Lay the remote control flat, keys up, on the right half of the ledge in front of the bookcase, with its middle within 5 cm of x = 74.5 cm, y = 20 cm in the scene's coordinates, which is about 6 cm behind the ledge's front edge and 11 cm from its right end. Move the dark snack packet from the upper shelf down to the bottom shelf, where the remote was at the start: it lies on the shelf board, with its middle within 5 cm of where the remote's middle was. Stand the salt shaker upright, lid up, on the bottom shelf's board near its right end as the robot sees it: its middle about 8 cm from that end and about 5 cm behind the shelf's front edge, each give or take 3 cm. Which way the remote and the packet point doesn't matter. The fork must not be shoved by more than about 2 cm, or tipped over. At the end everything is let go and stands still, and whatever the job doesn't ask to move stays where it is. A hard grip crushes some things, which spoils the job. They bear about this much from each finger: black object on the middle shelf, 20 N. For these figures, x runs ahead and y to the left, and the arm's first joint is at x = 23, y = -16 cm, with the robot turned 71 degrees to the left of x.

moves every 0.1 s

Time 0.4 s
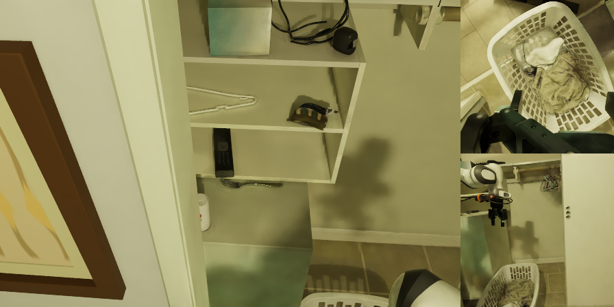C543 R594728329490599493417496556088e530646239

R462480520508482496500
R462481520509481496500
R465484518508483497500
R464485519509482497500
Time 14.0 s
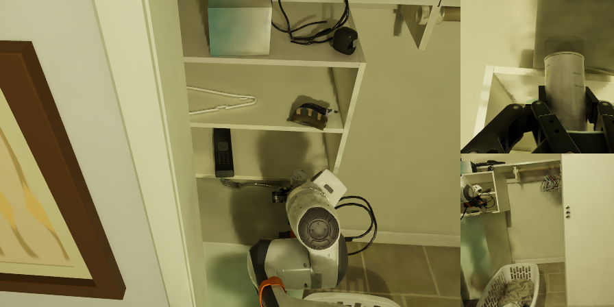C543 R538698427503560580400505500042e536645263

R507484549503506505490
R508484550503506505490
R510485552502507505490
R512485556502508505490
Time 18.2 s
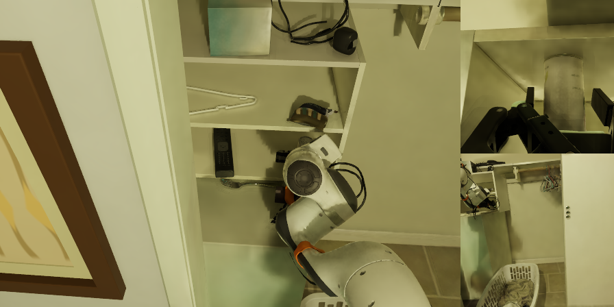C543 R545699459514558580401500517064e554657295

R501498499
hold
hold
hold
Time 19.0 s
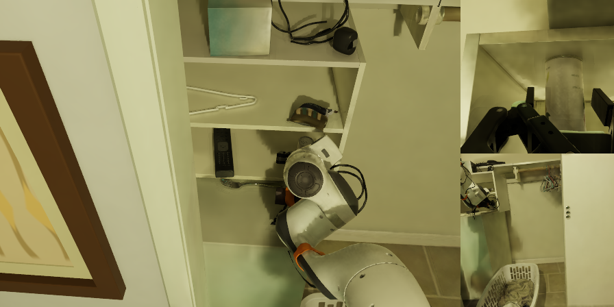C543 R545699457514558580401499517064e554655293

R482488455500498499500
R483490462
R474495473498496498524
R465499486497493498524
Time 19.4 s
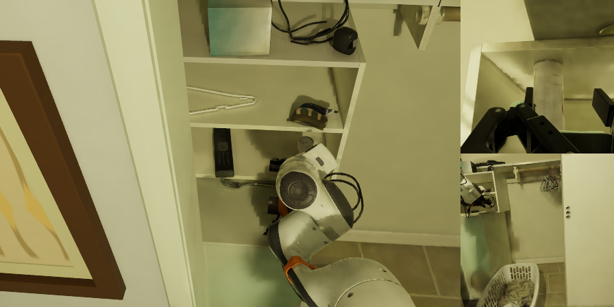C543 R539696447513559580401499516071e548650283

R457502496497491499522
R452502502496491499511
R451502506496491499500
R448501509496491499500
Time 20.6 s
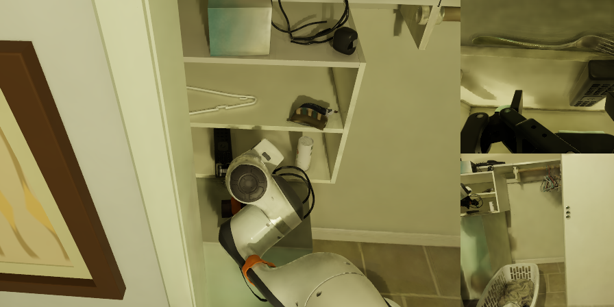C543 R504696445499564577400500498088e545651287

R467493512499494500500
R472494512499495500500
R476494512499495500500
R480495513499496500500
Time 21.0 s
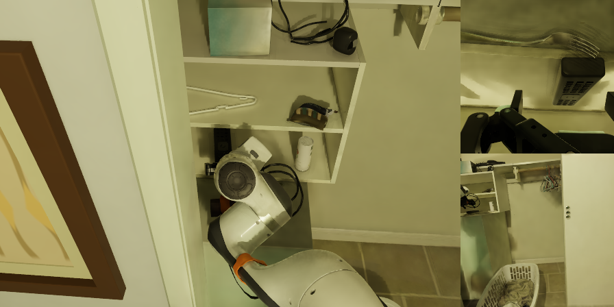C543 R496696445496565576400500495088e544652289

R483495513499496499500
R485495513499496499500
R485495512500496499500
R485495512500497500500
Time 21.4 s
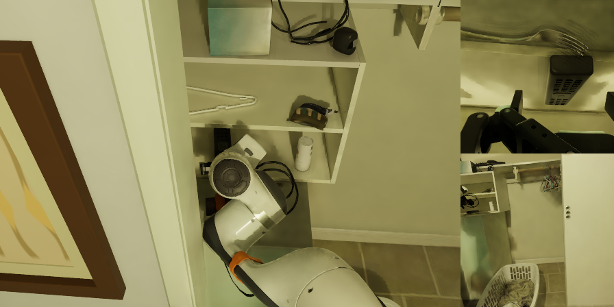C543 R493695445495565575400500493088e543653290

R486496511500497500500
R489496511
R493496512
R495496512
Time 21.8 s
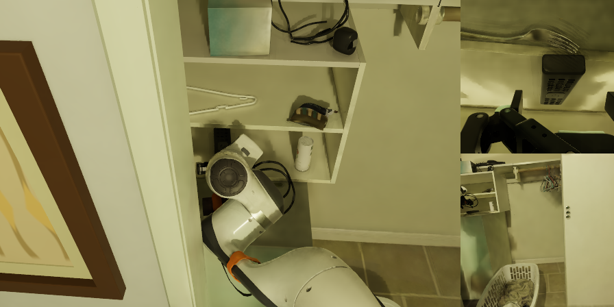C543 R491695445494565575400499492088e543653290

R495496512
R495496511
R497496509
R499496506
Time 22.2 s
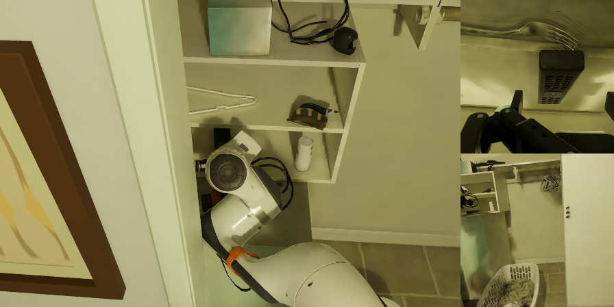C543 R490695448493566575400500491088e544655293

R500497503
R500498500
R500499498
R500499497
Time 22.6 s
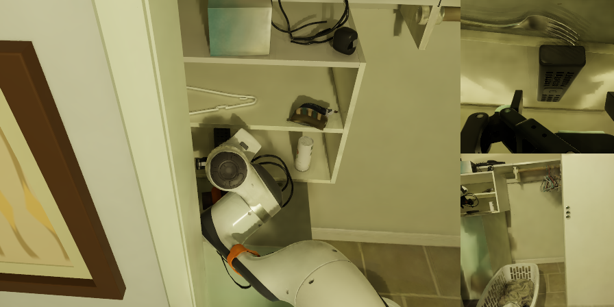C543 R490694449492565575400500490088e544655294

R501500497
R502500497
R502500498
R502500498
R502500498
R502500498
R502500498
R501507505500501499488
R500514513500501499488
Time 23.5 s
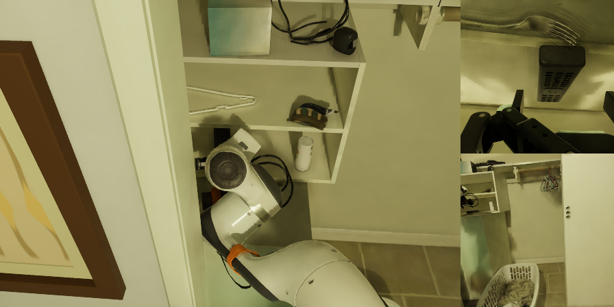C543 R490695449493566575400501490081e544655294

R499513513500501500491
R497517519
R495516522
R495515524500501503500
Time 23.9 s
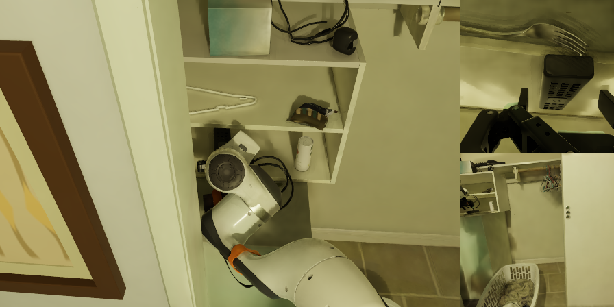C543 R491699451495566575400503490076e544657297

R494513523500501503500
R494511521501501503500
R494509519501501503500
R494508517501501503500
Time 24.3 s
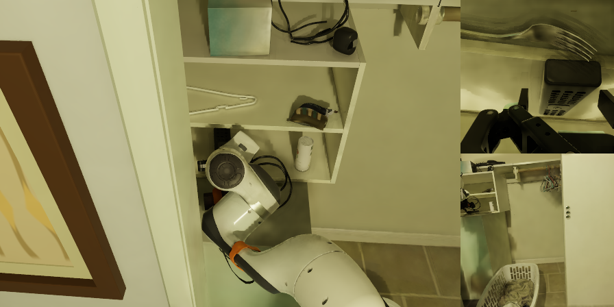C543 R490702455494566575401502490076e544660301

R495508517501501503500
R495508517501502503500
R495508516501502503500
R495507514501501503500
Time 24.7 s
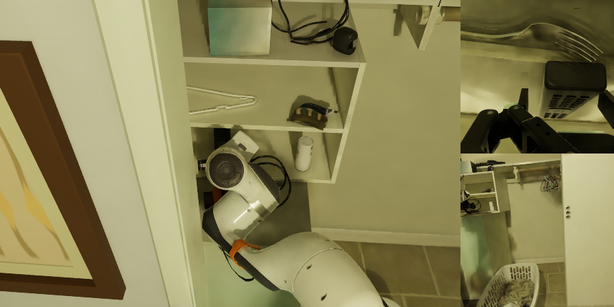C543 R490704457494566575400502491076e544661303

R495505511
R496503510
R496502509
R496502508501501502460
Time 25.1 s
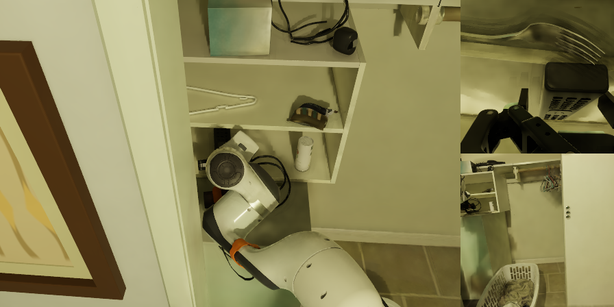C543 R490704458494566575400502491075e544662304

R496502508501501502460
R496502507500501502460
R497502506500501502460
R498501504500500501460
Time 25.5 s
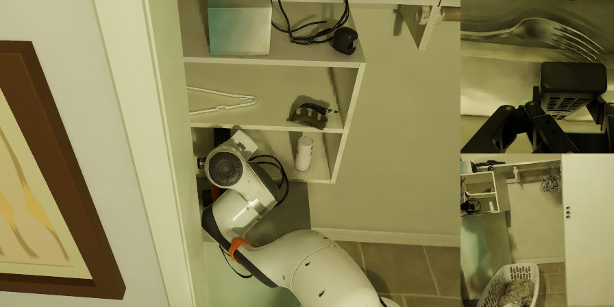C543 R489704459494566575400500491052e543663305

R500501502500500500460
R500501500500500500460
R500501499500500500460
R500501498
R501501498
R501501498
R500501498
R500501498
R500501498
R501501498
R500501498
R500501498
R500501498
R500501498
R500501498
R500501498
R500501498
R500501498
R500501498
R501501498
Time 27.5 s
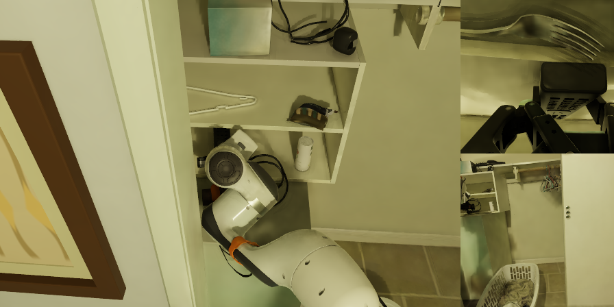C543 R489704460493565575400500491052e543664306

R502491495
R503481491499501500490
R514478481499504500490
R526475473499507500490
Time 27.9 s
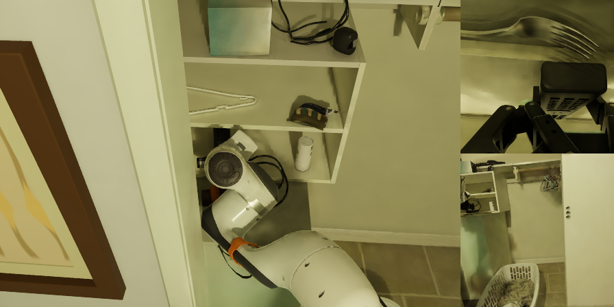C543 R490703458494565575400499493052e543662303

R531476470499508499490
R536478466500509499490
R537480463500510499490
R537482462500510500490
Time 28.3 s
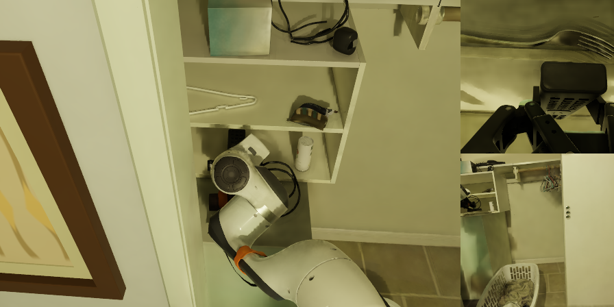C543 R499700450501566575400500502052e544655294

R537482460500510500490
R537482459501509500490
R536481459501509500490
R533483457501507500490
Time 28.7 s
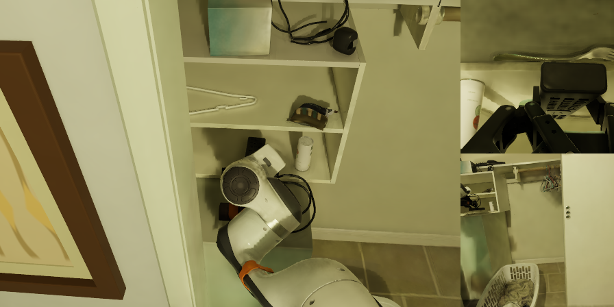C543 R511698440509567574401500512052e542649281

R530484455501505500490
R526486456502503499490
R521489453502498498490
R516492451502495498490
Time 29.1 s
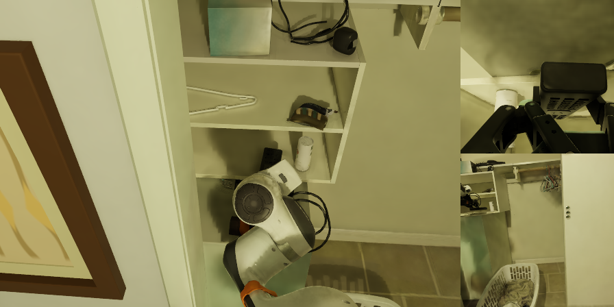C543 R518698429512567573402498518052e538646269

R511494454502493497490
R504497453502489497490
R496500453502486497490
R491501457502484497490
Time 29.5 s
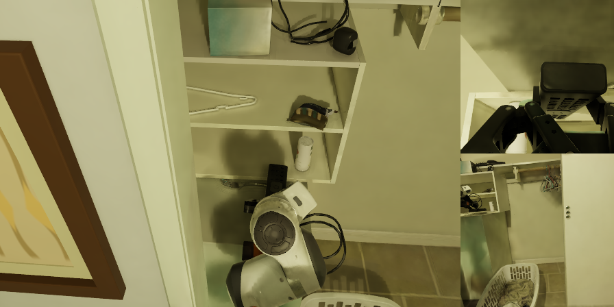C543 R523701416508567574401498512052e534644255

R489501461502485497490
R488500467502486497490
R487499473502487497490
R487496482503489497490
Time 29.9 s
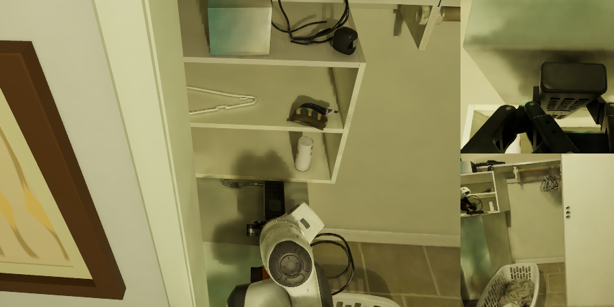C543 R522705404500567574400498502052e535644244

R488496488503490498490
R488496493503492498490
R488496496502492498490
R487493500502493497490
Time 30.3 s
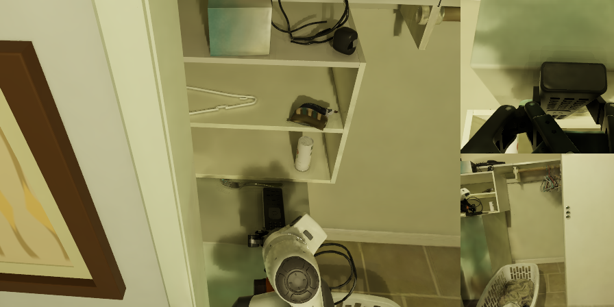C543 R523707400498566575400498499052e536645241

R487495501501494497490
R487497501501494497490
R487499501501494497490
R487502501501495497490
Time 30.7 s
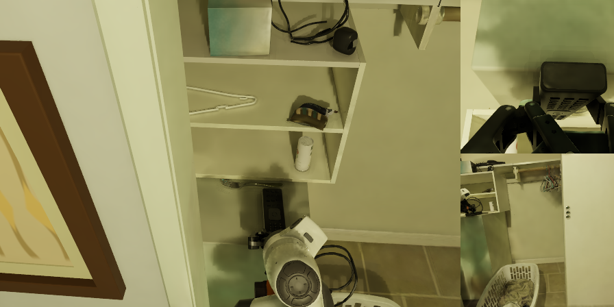C543 R522708399497566576400498498052e536645240

R487502501500495498490
R487502501500495498490
R487502501499495497490
R487502502499495497490
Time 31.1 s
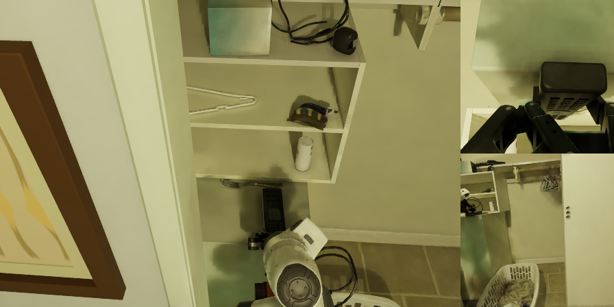C543 R522708399497565576400498498052e536645240

R487502502499495497490
R487502502499495497490
R488502502499496498490
R489502502499497499490
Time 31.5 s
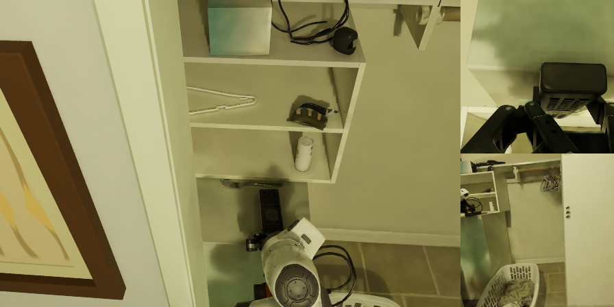C543 R521708399496565576400500495052e536645240

R492501503
R496501503
R498501503
R499501503
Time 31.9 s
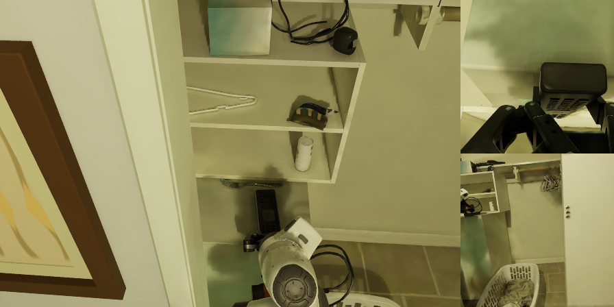C543 R519708399496565576400500494052e536645240

R499501503
R499501503
R500501503
R501501502
R501501501
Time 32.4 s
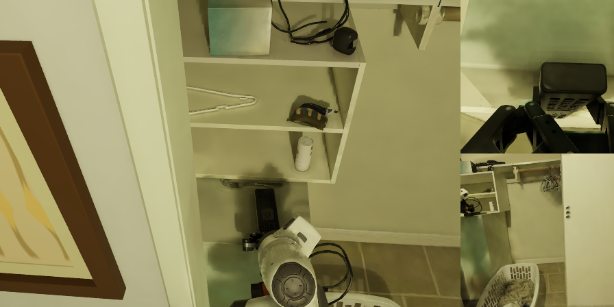C543 R519708399495565576400500494052e536645241

hold
hold
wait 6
R502501500500500500520
R502501500500500500520
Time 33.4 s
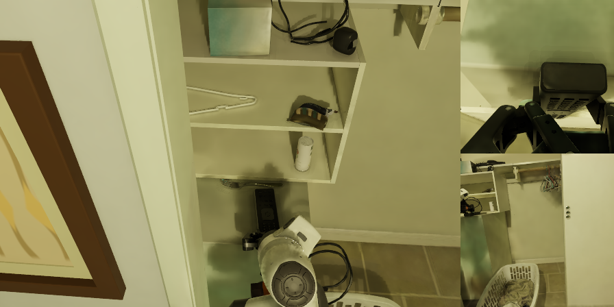C543 R519708399495566575400500494056e536645241

R502501500500500500520
R501496501501500500513
R500492500
R499491500
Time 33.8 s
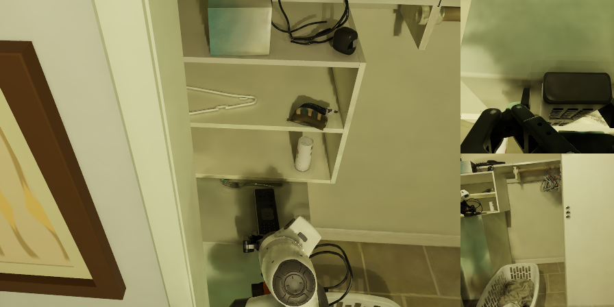C543 R519710400495567574400500494072e536645242

R499491500
R500491500
R500492500
R501493499
R501495499
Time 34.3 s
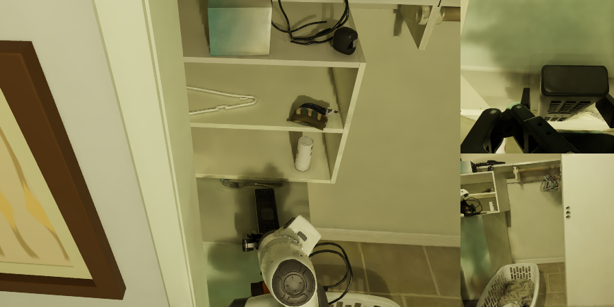C543 R519708400495566575400500494072e536645241

R501498499
R502488495
R502478490
R508464492499501500516
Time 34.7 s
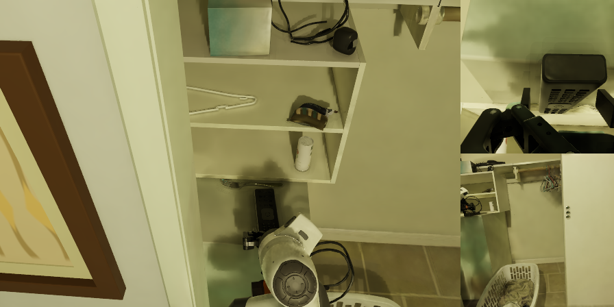C543 R519704399495565576400500494073e536645239

R514455496498501500516
R524451511497502500514
R532453525496502500500
R534456537495501500500
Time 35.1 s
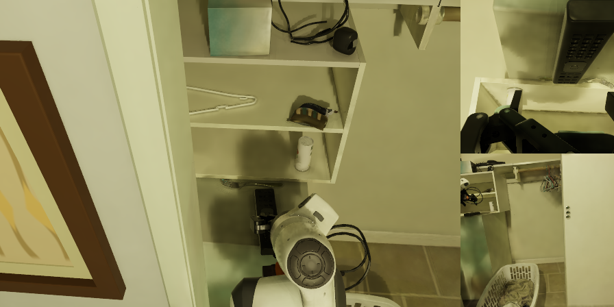C543 R525691399497565576400500496088e538646236

R534459546496500500500
R530459553497498500500
R528459556498497500500
R525457557500495500500
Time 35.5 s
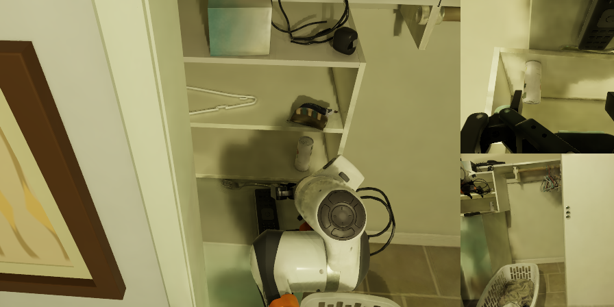C543 R537675411498565576400501496088e540644246

R523455558501494501500
R520454557502493501500
R519454556502493501500
R515461550502493500500
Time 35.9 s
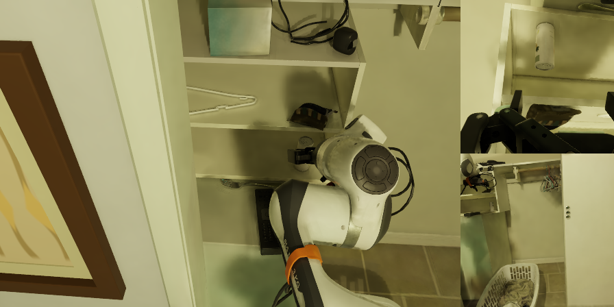C543 R545660424493562578400500491088e543644258

R512469543501494500500
R506483532500496500500
R502494522
R499501515
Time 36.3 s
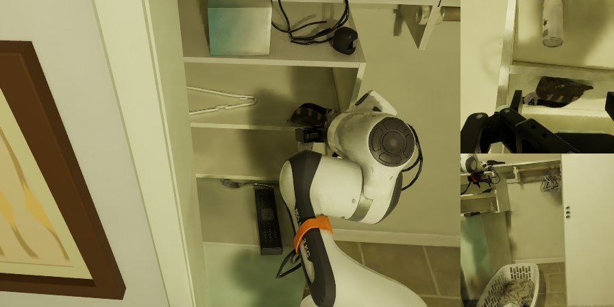C543 R548653431491561579401501488088e544645266

R498504510
R498504507
R499504506
R500504505
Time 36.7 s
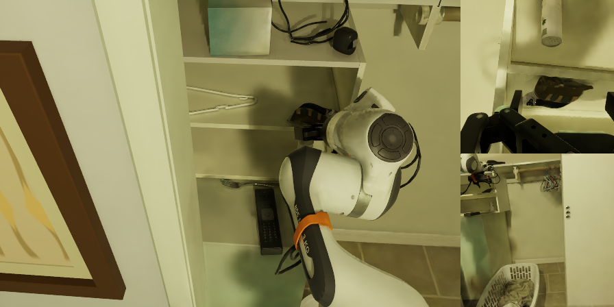C543 R547653432490561579401501487088e544645267

R500503504
R500502503
hold
hold
